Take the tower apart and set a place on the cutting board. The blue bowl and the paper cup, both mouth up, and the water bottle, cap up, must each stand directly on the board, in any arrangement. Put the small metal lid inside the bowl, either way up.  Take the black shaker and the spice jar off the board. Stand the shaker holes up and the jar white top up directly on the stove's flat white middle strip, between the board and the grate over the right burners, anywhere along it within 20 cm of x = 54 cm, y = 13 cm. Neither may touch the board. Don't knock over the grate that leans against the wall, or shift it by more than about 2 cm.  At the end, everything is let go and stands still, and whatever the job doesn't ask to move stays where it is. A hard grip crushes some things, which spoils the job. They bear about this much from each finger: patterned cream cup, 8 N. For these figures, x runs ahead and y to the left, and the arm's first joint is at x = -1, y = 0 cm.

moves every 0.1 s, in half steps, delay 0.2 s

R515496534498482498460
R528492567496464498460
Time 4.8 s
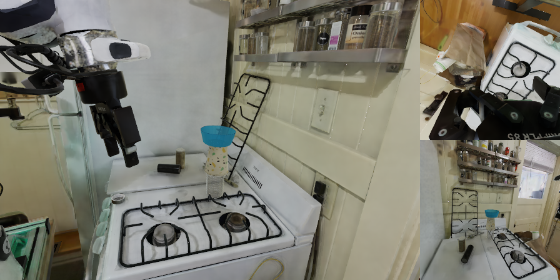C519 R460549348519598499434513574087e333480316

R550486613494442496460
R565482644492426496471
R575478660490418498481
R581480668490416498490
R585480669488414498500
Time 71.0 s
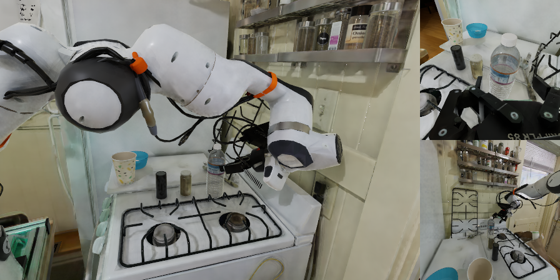C519 R517583426435543562568498573087e456510347

R502488508
R500490508
R498496508
R498500506
R498502504
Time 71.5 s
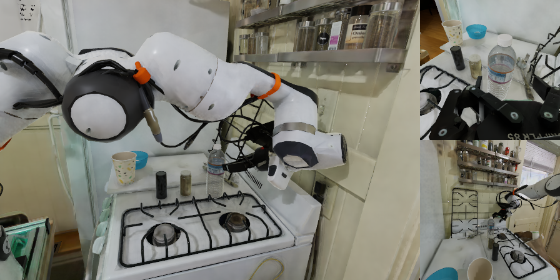C519 R519581426434542562568499573087e457513348

R498502502
hold
hold
hold
hold
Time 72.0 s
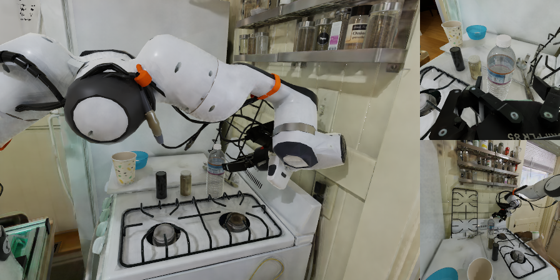C519 R518581427433542561568499574087e457514349

R478508515
R457518531
R441526546
R432532552
R437526546
R443520538
R455512525504504496500
R465508519504506496500
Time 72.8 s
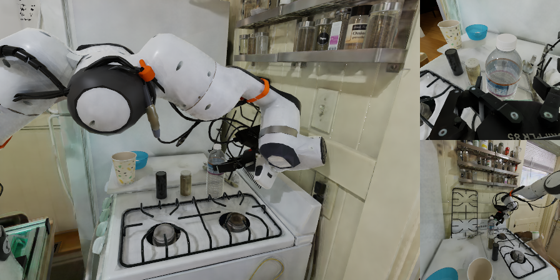C519 R509588436432543559566502575087e456511351

R476502511506506496500
R484498506506506496500
R488494502506506496460
R492494502506506496460
R492494502506504496460
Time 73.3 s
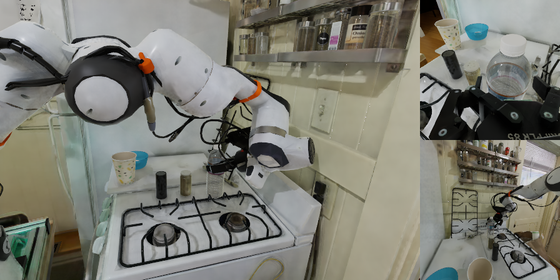C519 R506589438432543559566503575085e454508352

R494494502506504496460
R494496498504504498460
R490496496504502500460
R490496496502502502460
R492496498502500502460
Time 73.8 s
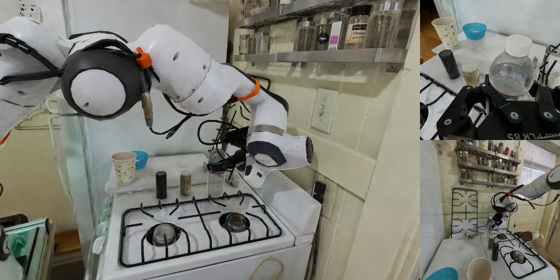C519 R506589439434543561568499574063e454506352

R496496500
hold
R502496502
hold
R502480500
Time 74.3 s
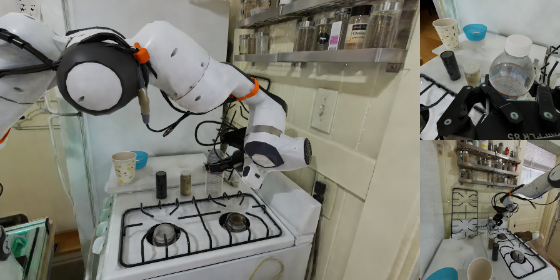C519 R504589438434543562568499573063e453504351

R504460500
R504446500
R502436498
R500450496
R498468498
R496484498496500506490
R494494500496500508490
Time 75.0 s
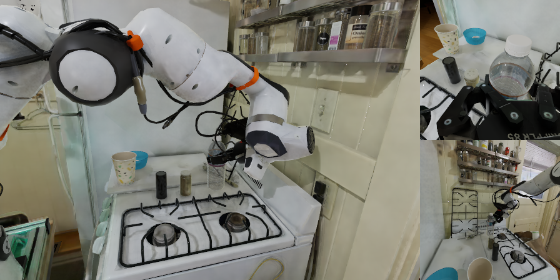C519 R506580438435544562568496574063e451501351

R496498500498500506490
hold
hold
hold
R504502502
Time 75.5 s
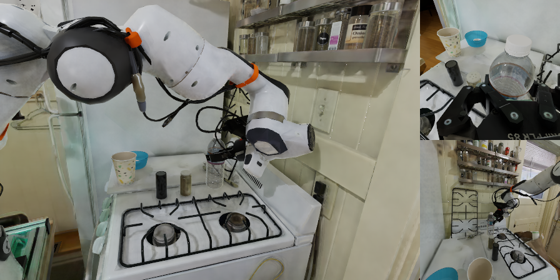C519 R505579438434543562568499574063e451500351

R504504502
R504502502
R504502502
R504500500
hold
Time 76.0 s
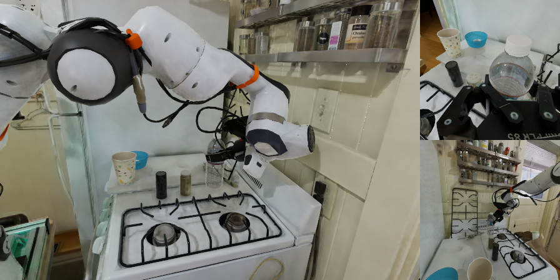C519 R504580438433542562568500573063e451501351

hold
hold
hold
hold
hold
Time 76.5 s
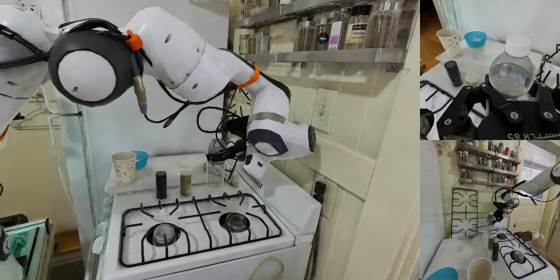C519 R505579438434542562568499573063e451501351

R481490533
R462476567
R439460610
R422452642
R398456645496504496490
R378464632494506496490
R360500570494506496490
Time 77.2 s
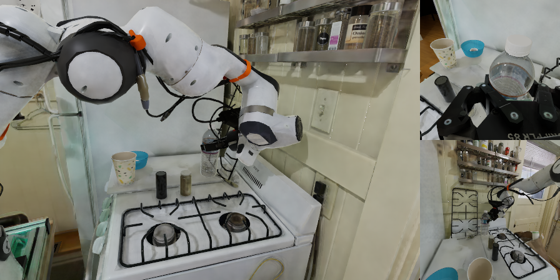C519 R496573457431540561566499575063e448498356

R350532515494508496490
R387562477494508494490
R425580462498508494490
R461574467500508492490
R483564475502508492490
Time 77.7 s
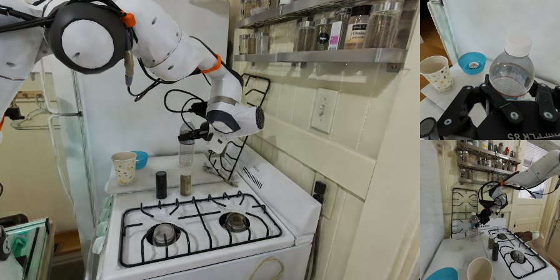C519 R474577467431541559566502576063e441490360

R495548482502506492490
R500536488502506494490
R500524494502504494490
R500518494504504494490
R500514496504504494490
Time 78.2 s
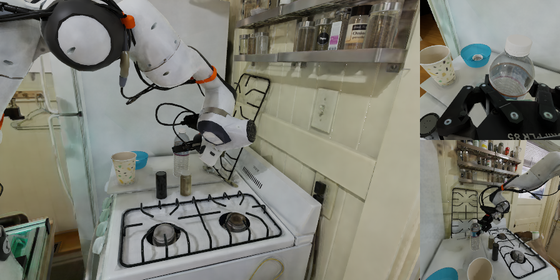C519 R471585465432542560567502575063e441489360

R502512496504504494490
R502510496502504494490
R502510496502504494490
R500508496502504494524
R498504496502502496524
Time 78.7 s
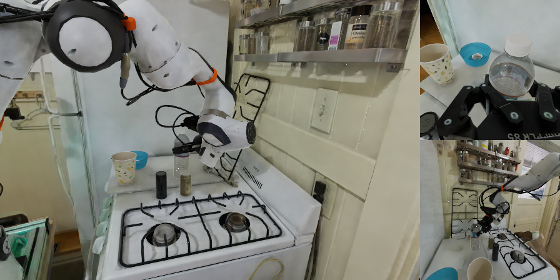C519 R472586465433542561567501574063e441490360

R496504494500500496524
R496504494498500496517
R496504496496500498508
R496504498
R498504500
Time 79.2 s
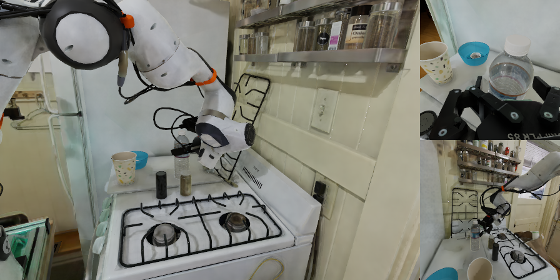C519 R472586464434542562568499573087e440489360

R500504500
hold
hold
hold
hold
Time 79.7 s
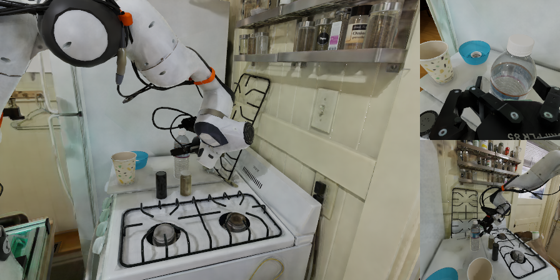C519 R471587464434543562568499573087e439488360

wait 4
R518486485
R535472469
R553452452
R560436438
R560414434
R554398436
R542398449
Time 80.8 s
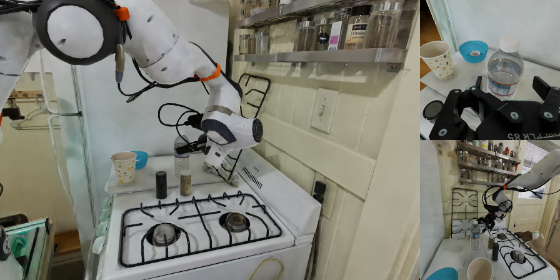C519 R480580458435543563569499572087e439487358

R531402459
R515434472
R505464480
R498488484
R496498486
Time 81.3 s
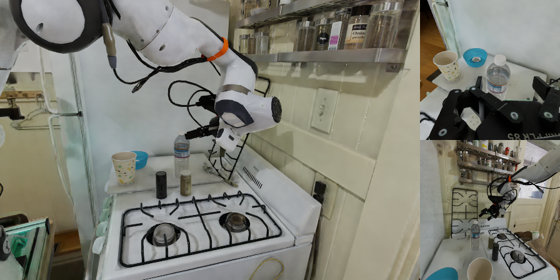C519 R486564452435543563569499572087e437484354

R496500486
R498500486
R500498488
R502498492
R502498498
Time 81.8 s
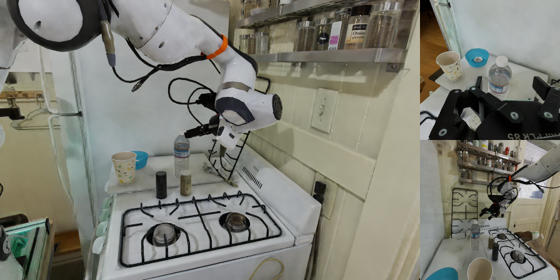C519 R486564451434543562568500573087e437483354

hold
R502498504
R500498504
R502500504
hold
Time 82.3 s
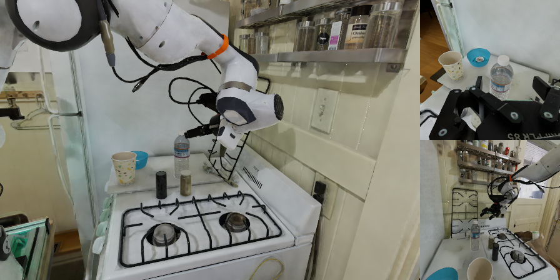C519 R486564450434543561568500573087e437484354

hold
hold
hold
hold
hold
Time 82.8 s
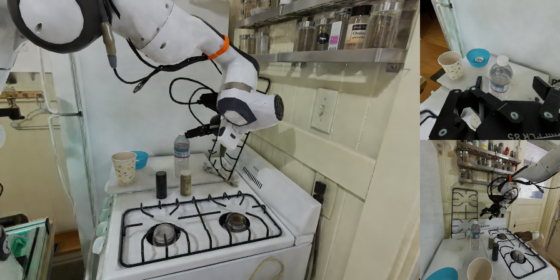C519 R486564450434543562568500573087e437484354

hold
hold
hold
hold
hold
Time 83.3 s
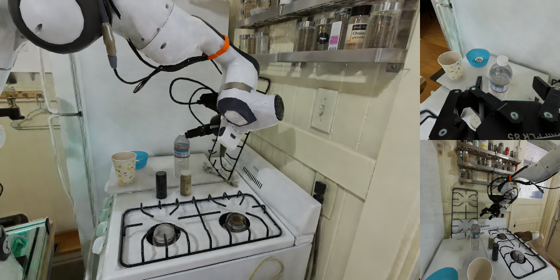C519 R486564451434543562568500573087e437484354

hold
hold
hold
hold
hold
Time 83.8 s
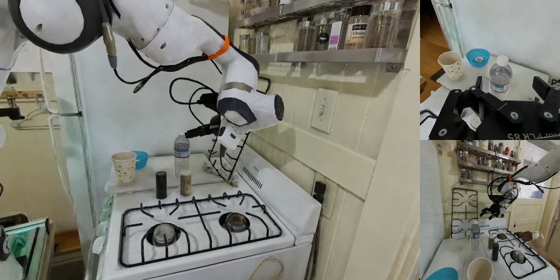C519 R486564451434543561568500573087e437484354

hold
